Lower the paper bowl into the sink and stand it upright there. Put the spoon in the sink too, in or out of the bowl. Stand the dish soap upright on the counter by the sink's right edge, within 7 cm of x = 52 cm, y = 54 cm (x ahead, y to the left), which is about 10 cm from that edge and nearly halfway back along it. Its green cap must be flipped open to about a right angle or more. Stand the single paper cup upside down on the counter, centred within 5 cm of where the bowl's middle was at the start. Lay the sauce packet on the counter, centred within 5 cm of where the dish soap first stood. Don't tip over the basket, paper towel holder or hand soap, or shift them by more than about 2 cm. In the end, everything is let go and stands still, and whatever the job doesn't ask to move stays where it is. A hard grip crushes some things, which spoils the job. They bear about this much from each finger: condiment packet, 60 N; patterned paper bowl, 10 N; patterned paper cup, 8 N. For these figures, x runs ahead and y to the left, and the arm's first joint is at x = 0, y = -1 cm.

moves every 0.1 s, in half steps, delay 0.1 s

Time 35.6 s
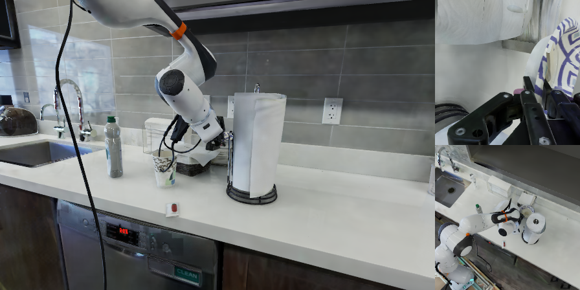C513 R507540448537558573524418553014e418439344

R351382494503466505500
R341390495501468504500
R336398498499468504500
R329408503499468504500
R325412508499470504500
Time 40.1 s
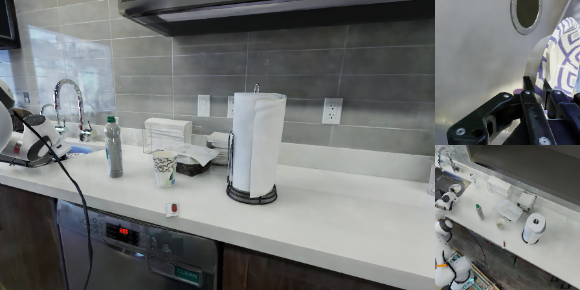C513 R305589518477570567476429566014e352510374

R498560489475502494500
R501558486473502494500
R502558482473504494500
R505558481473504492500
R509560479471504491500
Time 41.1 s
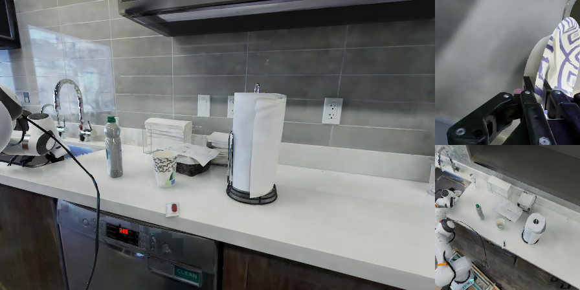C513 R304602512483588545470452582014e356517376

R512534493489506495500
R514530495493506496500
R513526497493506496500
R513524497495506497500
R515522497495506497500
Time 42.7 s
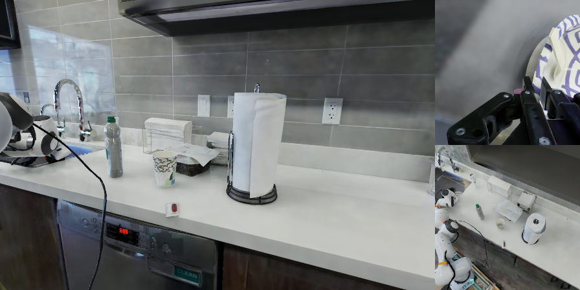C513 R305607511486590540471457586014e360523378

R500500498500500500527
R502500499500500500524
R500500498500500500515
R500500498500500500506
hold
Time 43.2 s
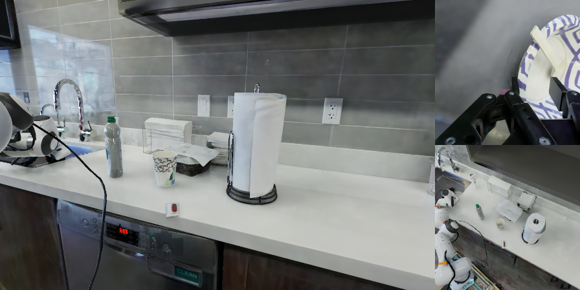C513 R305607511486590540471457586041e360523378

hold
hold
hold
R500496500
R500494502
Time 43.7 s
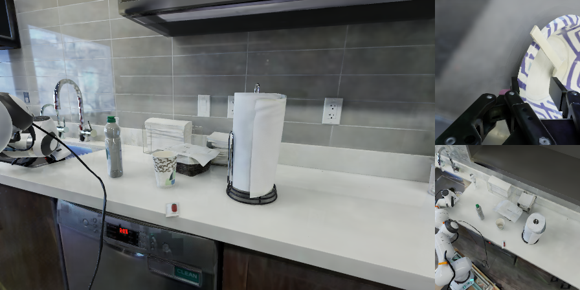C513 R306607510487591540471458586041e360523378

R500496502
R500458502500500500531
R500420500500500500531
R503388497498498500528
R506368491496498499519
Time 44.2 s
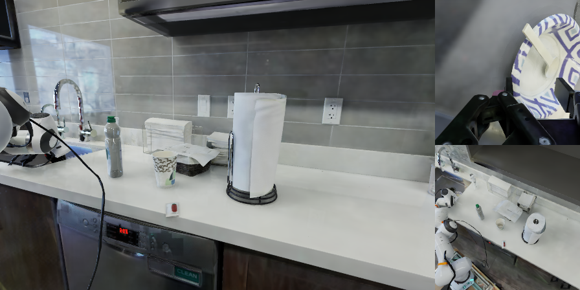C513 R305601512486590541471456585057e358518377

R521364480491498496511
R538370468485496492500
R562374453478494489500
R581376445475492486500
R587386442473492485500
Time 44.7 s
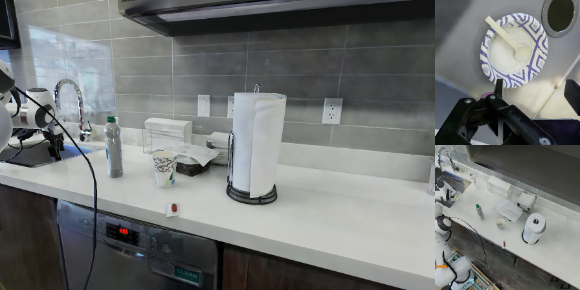C513 R308577510487592538468460586072e355497374

R587396444473492485500
R573420453478494489500
R560438465484494490500
R542466477490496491500
R531484489494498492500
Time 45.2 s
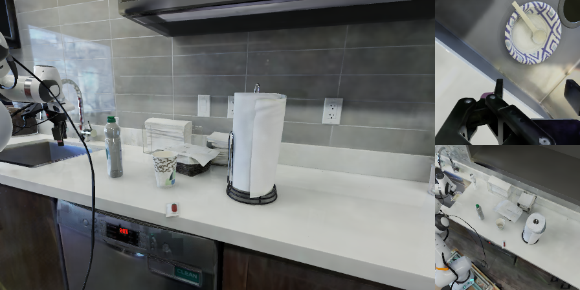C513 R318560502490596525461473588072e358481371

R523494497497500495500
R518496502
R518494504
R517490508
R515488508
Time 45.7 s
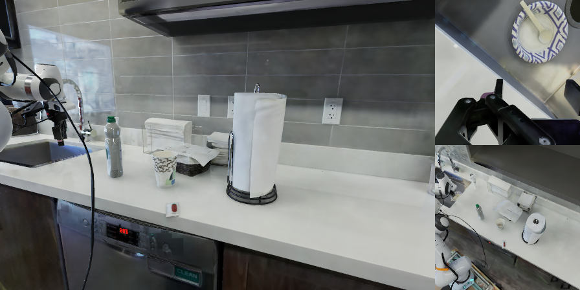C513 R320559500491597523460476589072e358479370

R511490505
R505494503
R500496502
R497500503
R495500503
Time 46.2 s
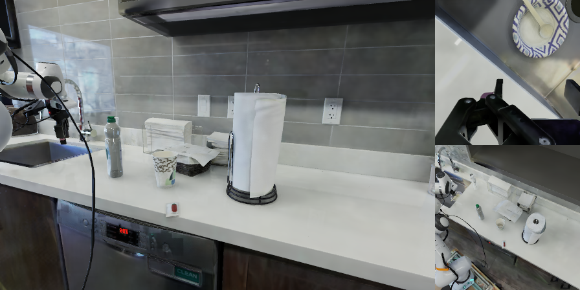C513 R322558500492597523461476589072e359478370

R497502503
R497502503
R499504504
R499504504
R499504504
R499504504
R499504504
R504506501499502498500e501506504
R514512491493506496500e507502506
R533520475485512492500e513496507
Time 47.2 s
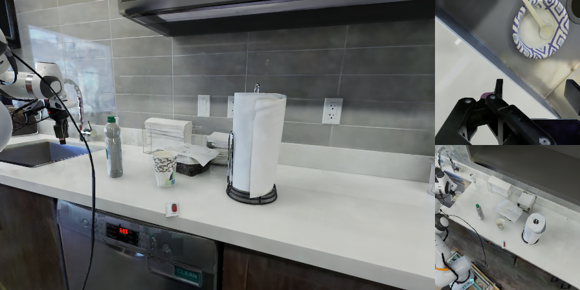C513 R322558500493597522460477589072e359479370

R549528458478518491500e522488509
R564532439470524487500e531478509
R578526420465528484500e539468507
R589514402462532479500e546456505
R598496387463536475500e549446499
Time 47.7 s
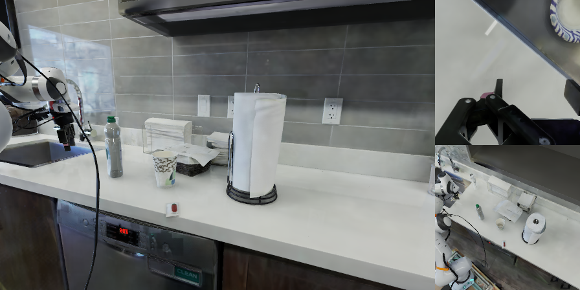C513 R335566491507600506469496595072e362478373

R606480379464538469500e553436494
R612464372468538462500e554430488
R617448371472538454500e556426482
R618430376479536450500e555424478
R617414386488536446500e553424474
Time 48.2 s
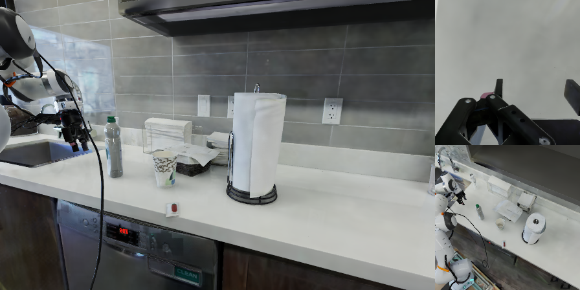C513 R359562473533592481496522598072e371472374

R614400397497532444500e551424467
R610390409503528443500e548424464
R599384419511524445500e544428461
R586386430514522448500e540432460
R571392441517518453500e536440461
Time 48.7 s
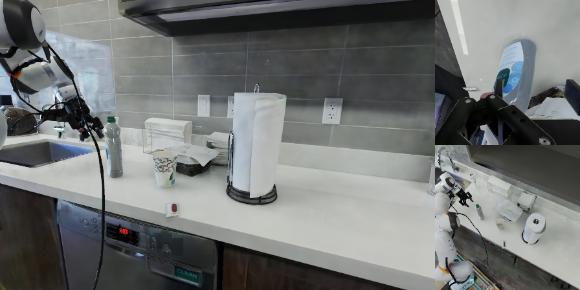C513 R384542460562573470526518595072e379464372

R557406450518512459500e529448464
R541428458516508469500e524456469
R522454466511504480500e517464473
R506480473505500489500e511472478
R495496478
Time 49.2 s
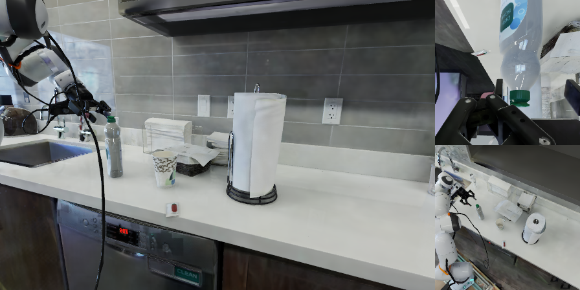C513 R395525455575559469538501593072e384458369

R490504481
R488506483500494502500
R487506485499494504500
R487506485499494504500
R489506487499494504500
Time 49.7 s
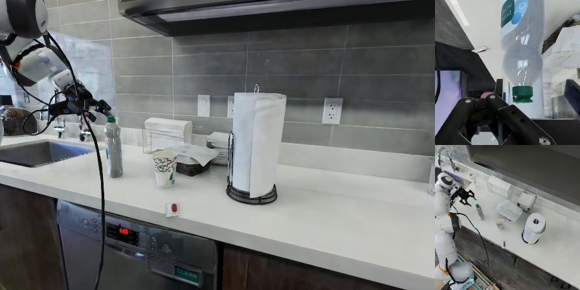C513 R396525454576558469538499592072e384457368

R494506490
R497506497
R500506500
R501506502
R500506502
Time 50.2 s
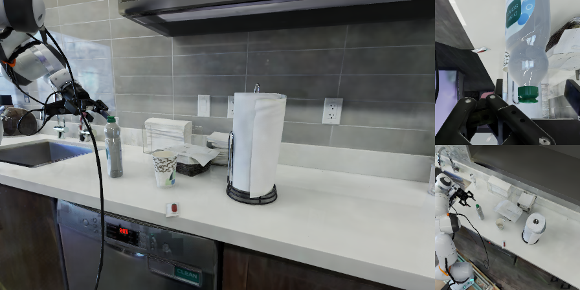C513 R395525452576558471536500593072e384455366

R498504501
R496502501
R496502501
R496502501
R496502501
R496502501
R496500501
hold
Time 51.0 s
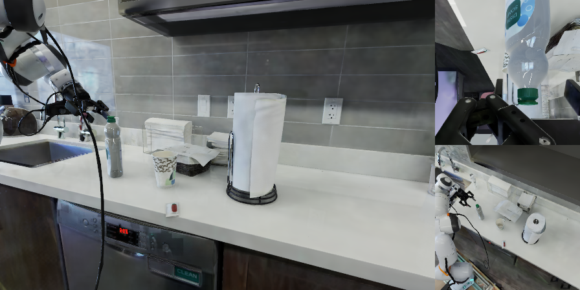C513 R395525452576559471536500593072e385455366

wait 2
R515524495
R532548487
R543560483
R555564476
R558560472
R545538476
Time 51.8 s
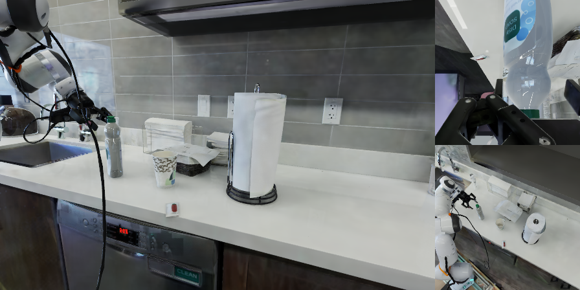C513 R399534451575559470536500593072e387455367

R545528474
R543520475
R538516476
R532508479501498496460
R524502483501496496460
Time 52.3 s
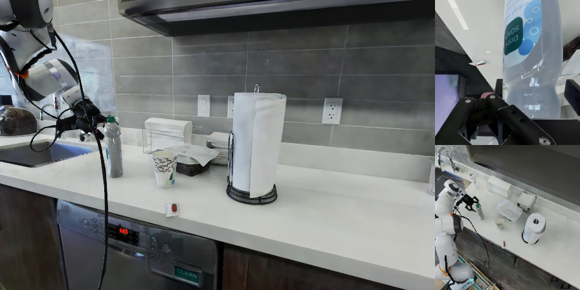C513 R405540449574559470537501593071e389454366

R517498488501496496460
R514494491500496498460
R514496491500496498460
R514496491500496498460
R514496491499498496460
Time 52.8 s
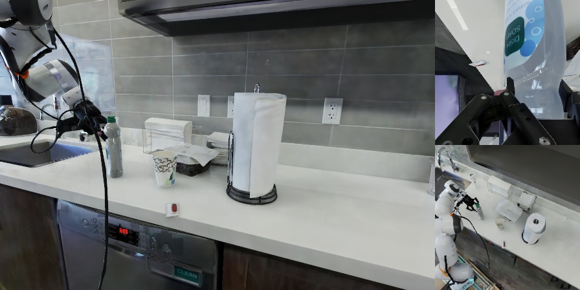C513 R405541448575560470537500593050e390453365

R514496493499498496460
R511496496
R506496501
R501496502
R501496504
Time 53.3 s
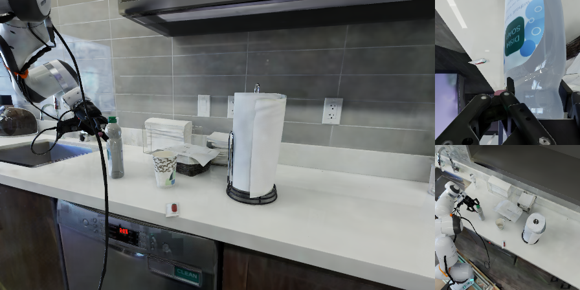C513 R407541446575559470536500593050e390451364

R499470504
R499446504
R499446504
R497450503
R498460501
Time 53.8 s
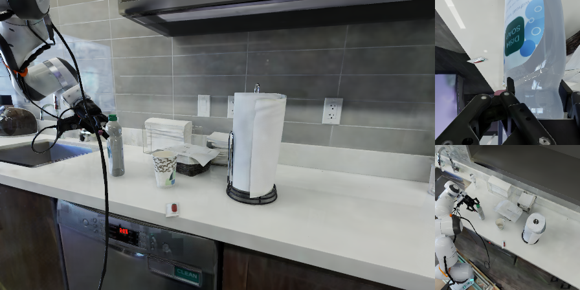C513 R407538447575559472536499593050e390451363

R498470500
R499476498
R499478498
R498478500
R495482503
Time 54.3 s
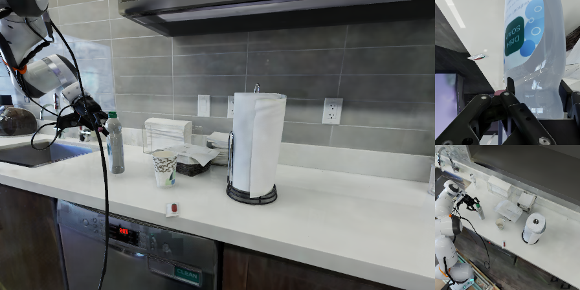C513 R408536447576559471536499593050e390450362

R497488503
R497496503
hold
R500504500
R500504500
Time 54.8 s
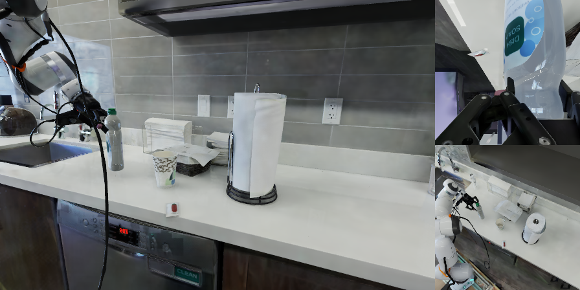C513 R407534447576558471536500593049e390450362

R500504500
R500504500
R500504500
R500504500
R500504500
R500504500
R479504518500484500490
R459504534500468500490
R437504549501452502490
R426506554501444502490
R424504554501442502490
R428502551501442502490
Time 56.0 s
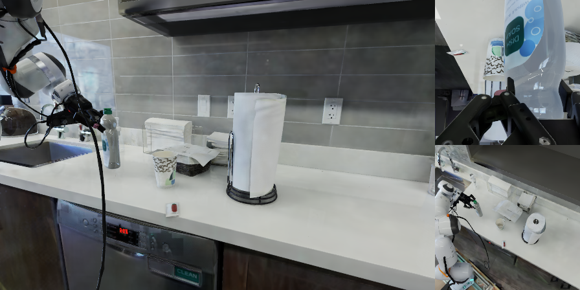C513 R399534454581557487515500599049e388450361

R433498550501442504490
R435496548501440504490
R434492546501440504490
R432492544501440504490
R430492543499440504490
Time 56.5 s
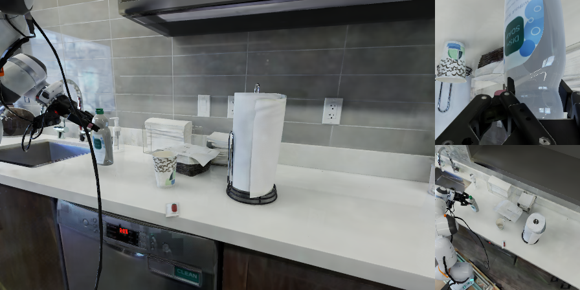C513 R385535466580557516480501598049e385448359

R430492543500440502490
R430492543500440502490
R429494541501440502490
R427494540501440504490
R427494538499440504490
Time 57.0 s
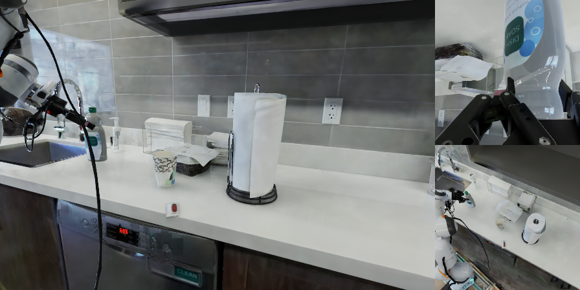C513 R372535476570557543447501585049e386446356

R427492538499440504490
R429492539499442504490
R436494534499446504490
R442498528499452506490
R460508513499466506490
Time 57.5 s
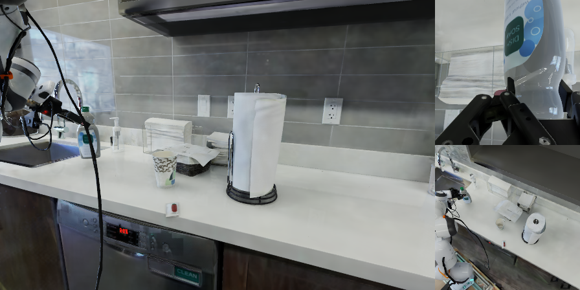C513 R358535486551557564421502561049e387446356

R475518500499480506490
R485524492499488506490
R487528493499492506490
R489528495501494506490
R490526498500496508490
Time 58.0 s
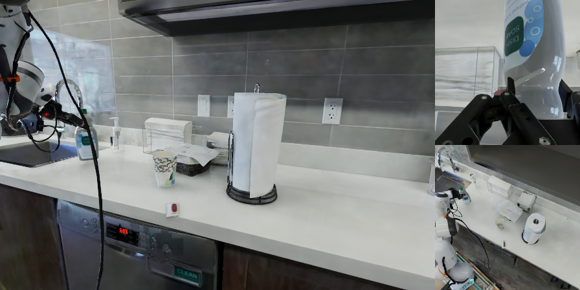C513 R356538487545557568415504553049e388446356

R490518498502498509490
R490512498502498511490
R490504498502498511528
R490504498502498511528
R490504498502498511528
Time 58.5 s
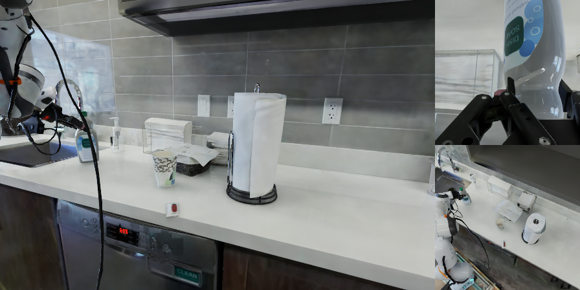C513 R356540487545557568415504553050e387447357

R490504498502498511526
R491506496500498508518
R494510492501498506509
R498510491
R498510489
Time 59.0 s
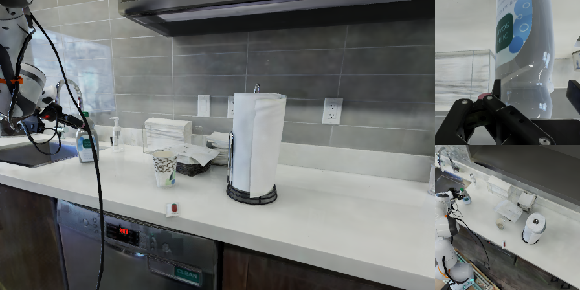C513 R354540488542558570414500552077e388446357

R500508490
R501504494
hold
hold
hold
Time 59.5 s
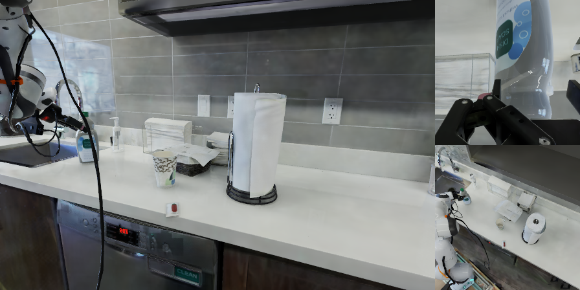C513 R354541487542558570414500551077e388446357

R500458498500504500500
R500418498498508500500
R499410496498524500500
R497416493497538497500
R492440492495548497500
R485466492492554498500
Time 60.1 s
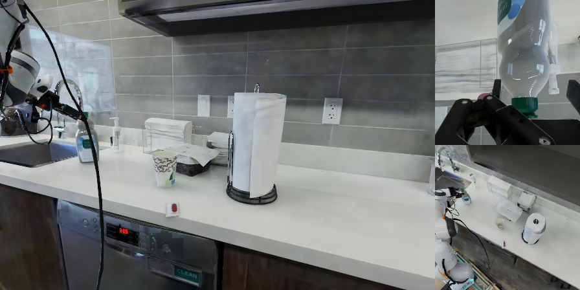C513 R355528486549557566420497561077e387444354

R482482496492558500500
R479494501491560502500
R478498505491560504500
R476502507491562504500
R476502505491562504500
